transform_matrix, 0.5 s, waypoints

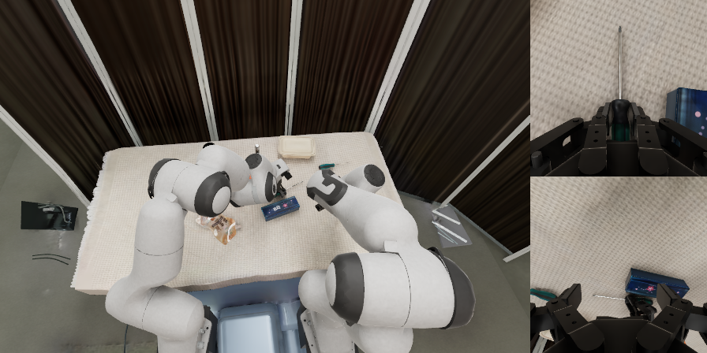R 371 -291 180, 30 20 -93, -55 83 0, 85. L 527 -141 23, 17 -37 -91, -90 -43 1, 21. Camera -172 -26 1158, 57 -3 -82, -7 -100 -1
right matrix: -0.778 -0.551 0.301 0.371 -0.515 0.835 0.197 -0.291 -0.360 -0.002 -0.933 0.180; gripper: 0.085
left matrix: 0.394 -0.904 0.167 0.527 -0.826 -0.428 -0.368 -0.141 0.404 0.007 -0.915 0.023; gripper: 0.021

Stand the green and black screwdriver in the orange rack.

right matrix: -0.779 -0.551 0.301 0.370 -0.514 0.835 0.197 -0.291 -0.359 -0.002 -0.933 0.180
left matrix: 0.804 -0.593 -0.046 0.527 -0.538 -0.691 -0.483 -0.132 0.254 0.413 -0.875 0.183; gripper: 0.000
